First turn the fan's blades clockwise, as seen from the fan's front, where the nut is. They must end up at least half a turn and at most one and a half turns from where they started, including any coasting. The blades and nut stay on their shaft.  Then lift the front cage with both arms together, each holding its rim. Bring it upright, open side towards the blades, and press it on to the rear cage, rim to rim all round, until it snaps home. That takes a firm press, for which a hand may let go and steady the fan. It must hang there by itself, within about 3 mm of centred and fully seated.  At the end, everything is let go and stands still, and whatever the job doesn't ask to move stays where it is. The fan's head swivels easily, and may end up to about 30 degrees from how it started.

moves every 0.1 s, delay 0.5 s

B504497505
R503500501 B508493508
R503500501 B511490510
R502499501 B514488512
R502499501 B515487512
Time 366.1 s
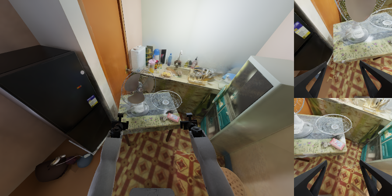C544 R593684365508561579599486501090e585653214 L447685364491561579599515499089e456653213 E500544

R503499501 B515487512
R502500501 B515487512
B515487512
B515487512
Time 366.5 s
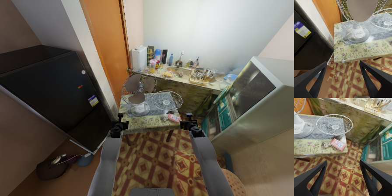C545 R585689368507561579599486502090e578658216 L439690365490561579599515500089e449658214 E500544

B515487512
B515487512
B516486512
B516486512
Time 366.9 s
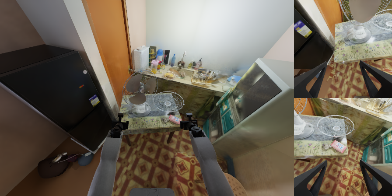C544 R590680362508561579599486501090e581649211 L444680361491561579599515499089e452649210 E500544

B516486512
B515487512
B515487512
B515487512
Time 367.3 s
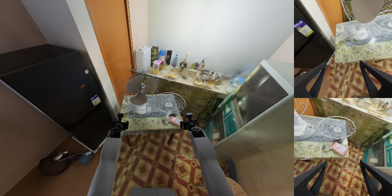C544 R589685365508561579599486501090e581654213 L443685364491561579599515499089e452654212 E500544

B515487512
B515487512
B515487511
B515487511
